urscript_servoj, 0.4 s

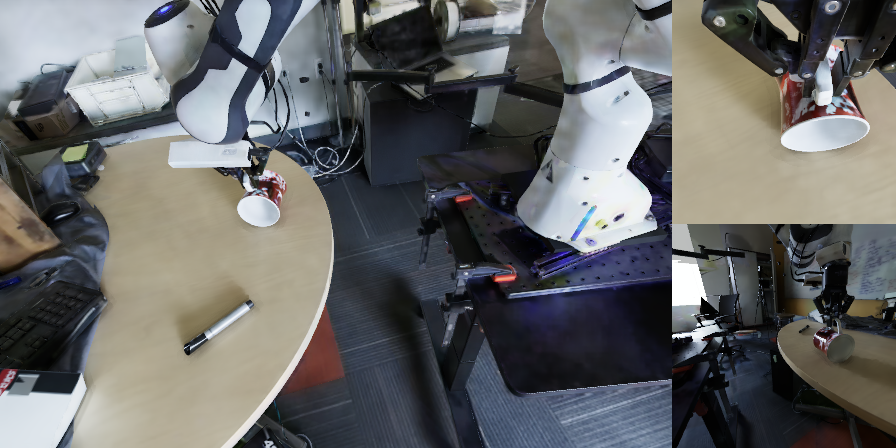R joints 29 39 -43 -113 22 139 77, 589 -160 112, -4 -18 -98, -98 22 0, 21. Camera 417 458 559, 1 -71 -70, -99 9 -10
servoj([0.5124, 0.6766, -0.7508, -1.9761, 0.3779, 2.4299, 1.3422])
rq_move(194)

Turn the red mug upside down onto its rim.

servoj([0.0427, 0.5691, -0.4609, -1.9358, 0.7911, 2.1884, 0.8209])
